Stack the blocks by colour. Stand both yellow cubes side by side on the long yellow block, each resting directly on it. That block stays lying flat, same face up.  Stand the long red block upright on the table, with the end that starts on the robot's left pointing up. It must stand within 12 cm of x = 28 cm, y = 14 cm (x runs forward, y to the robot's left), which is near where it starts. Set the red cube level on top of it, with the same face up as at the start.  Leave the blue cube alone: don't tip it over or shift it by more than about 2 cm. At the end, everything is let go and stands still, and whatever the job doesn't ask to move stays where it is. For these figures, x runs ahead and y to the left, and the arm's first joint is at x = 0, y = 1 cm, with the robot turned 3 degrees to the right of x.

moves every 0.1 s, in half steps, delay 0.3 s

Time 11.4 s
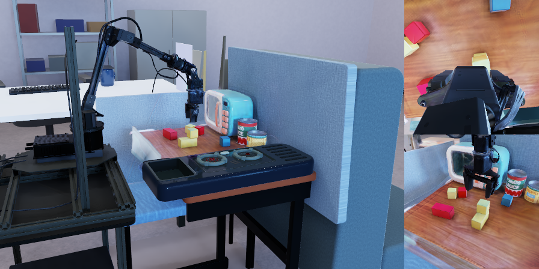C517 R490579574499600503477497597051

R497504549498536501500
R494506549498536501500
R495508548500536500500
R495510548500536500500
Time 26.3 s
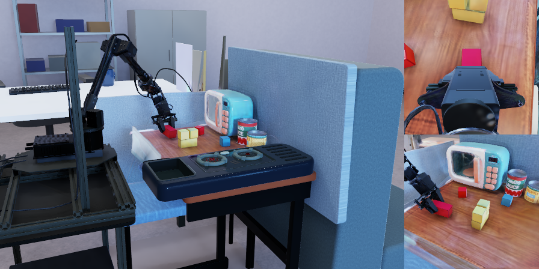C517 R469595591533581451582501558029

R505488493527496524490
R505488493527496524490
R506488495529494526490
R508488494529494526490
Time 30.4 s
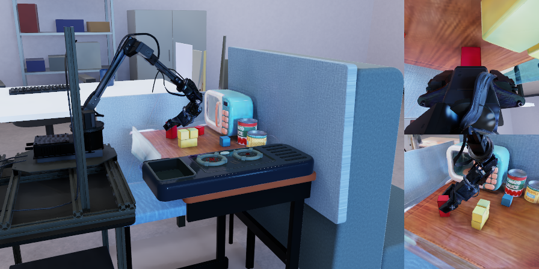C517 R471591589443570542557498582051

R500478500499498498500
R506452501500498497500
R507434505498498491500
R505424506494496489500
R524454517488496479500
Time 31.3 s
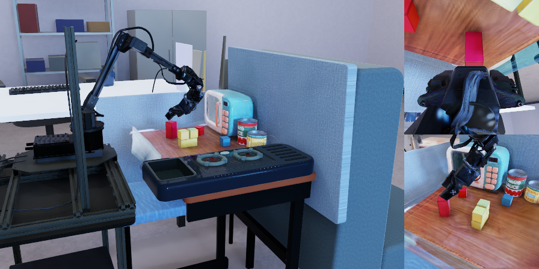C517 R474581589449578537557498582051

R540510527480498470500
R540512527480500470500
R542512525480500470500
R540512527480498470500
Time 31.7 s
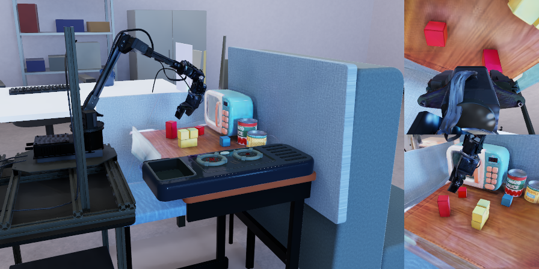C517 R483582593469592525557497582051

R535514523483498473500
R522510521489500480500
R516512516491500486500
R516510513491500486500
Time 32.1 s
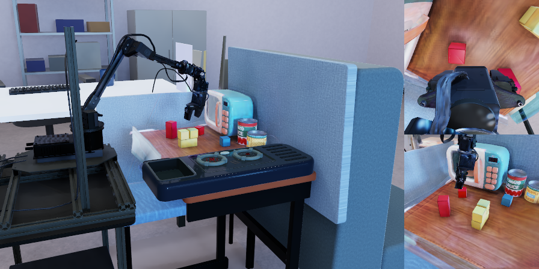C517 R491585597488599511557497582051

R516510510493500488500
R512510511497500490500
R506510508498500494500
R501510504
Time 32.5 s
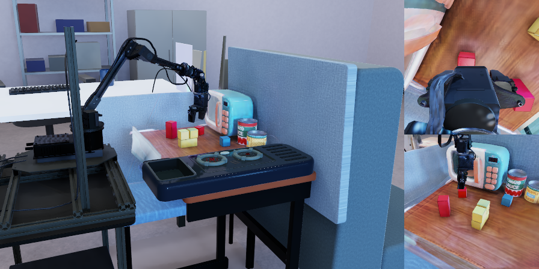C517 R495588599498600505556497583051

R498510501
R498510501
R498504501
hold
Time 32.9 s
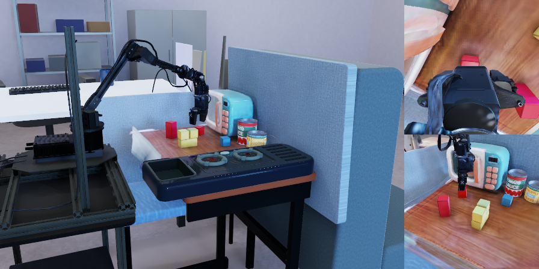C517 R496590600501600504556497583051

hold
hold
R497510503
R498516504498498501500
R498526501
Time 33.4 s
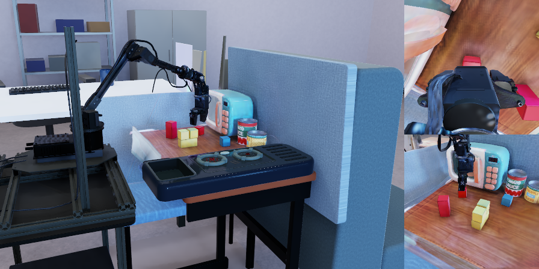C517 R496590600501600504556496583051

R500534497
R502530499
R499526498
R499514498497500500460
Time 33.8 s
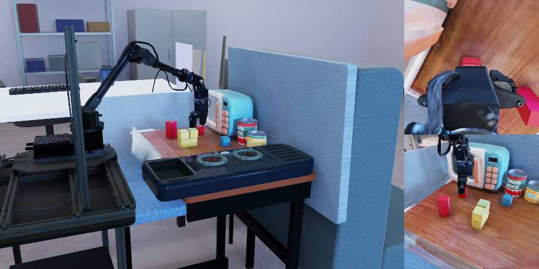C517 R496594601501600504556497583051

R499506498497500500460
R500500500500500500462
R500500500500500500472
R500500500500500500472
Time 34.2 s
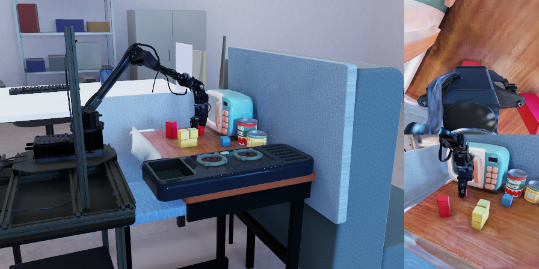C517 R496598601501600503556497583034

R500500500500500500472
R501474502
R503450503503500497490
R483438496502500499490
R465434485
R446430475
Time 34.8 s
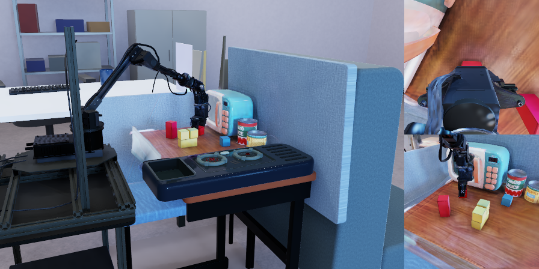C517 R496598601501600503556497583029

R433434472
R433444472
R441456476
R451466478
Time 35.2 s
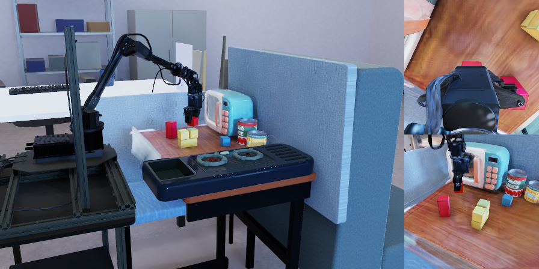C517 R488587597500600502556498583029

R471478487
R477486491
R474492488
R474494488502498499490
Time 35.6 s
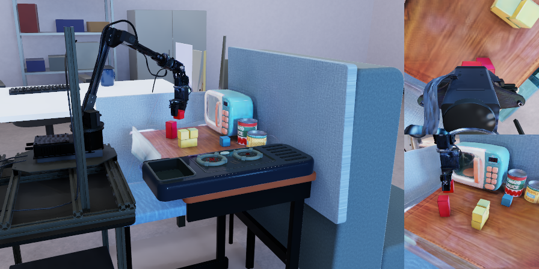C517 R477580592499600502556499583029

R480494491
R485492491
R492500496
R497506500
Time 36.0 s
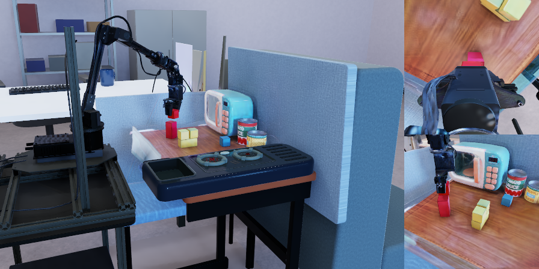C517 R472580590500600502555499583029

R500512500
R499514498498500501490
R500508500
hold
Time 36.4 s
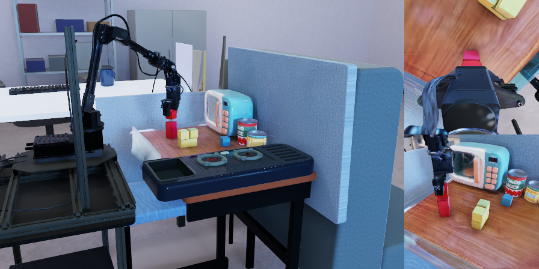C517 R471580589500600503555498584029

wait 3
R500508500
R500514500
R499514498
R499514498
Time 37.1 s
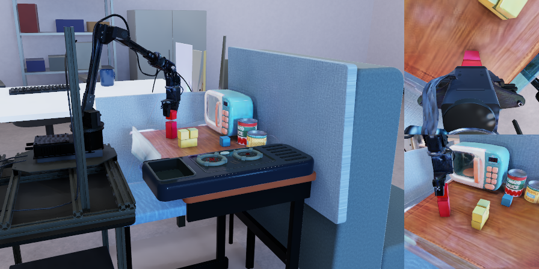C517 R471580589501600503555497584029

R499508498500500500524
R499504498500500500524
R500502500500500500520
hold
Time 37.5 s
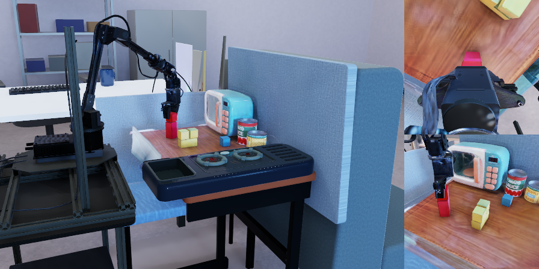C517 R471583589501600504555496584030

hold
hold
hold
R501478502
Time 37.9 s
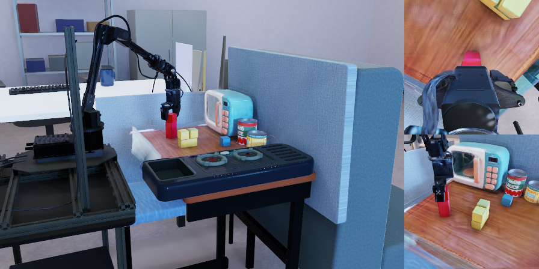C517 R471583589501600503555496584051

R503456503502500499500
R499440498
R496430498
R490432490
R482442481500500500500
R482458481
R486474486
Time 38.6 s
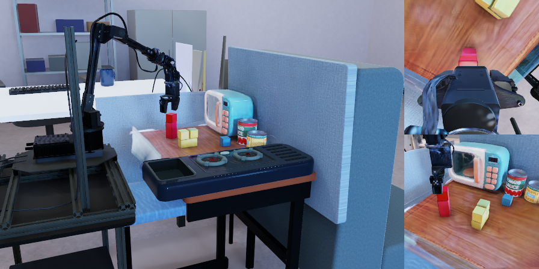C517 R470576588500600502555499584051

R491488489
R495494494
R496496495
R496496495
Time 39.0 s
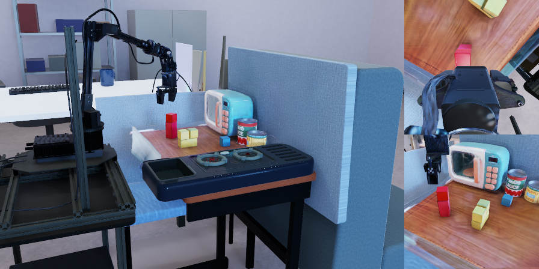C517 R468567586501600503555497584051

R496496495
R496496495
R499498498
hold
hold
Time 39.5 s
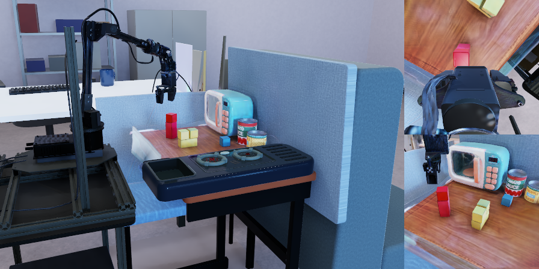C517 R467567586501600503555497584051

hold
hold
hold
hold
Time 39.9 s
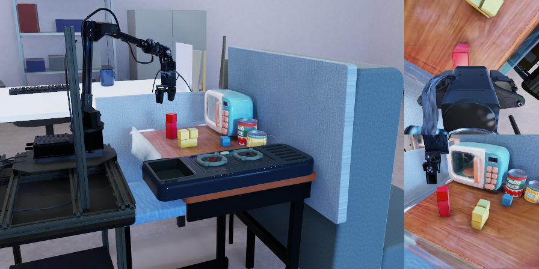C517 R467567586500600503555498584051

hold
hold
hold
hold
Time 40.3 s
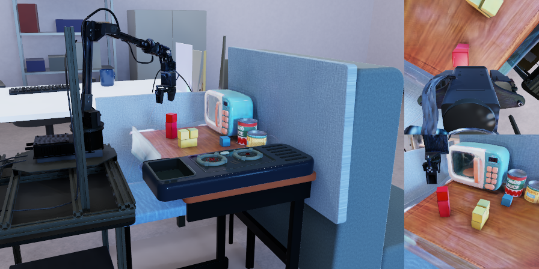C517 R467567586500600503555498584051

hold
hold
hold
hold
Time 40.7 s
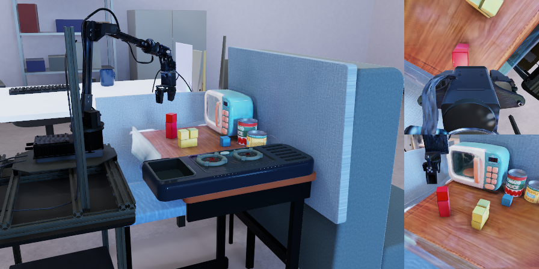C517 R467567586500600503555498584051

done
